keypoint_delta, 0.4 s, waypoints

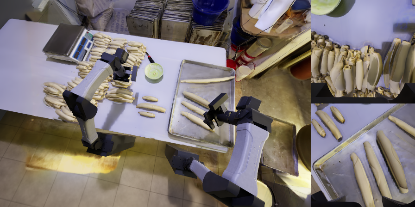R 300 602 111, -35 85 39, 77 2 63, 74. L -263 654 419, -4 96 26, -15 25 -96, 46. Camera 794, -1 95 31, 100 1 0

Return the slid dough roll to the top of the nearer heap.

R500500500496500497503500503 L500518489495502502504489521
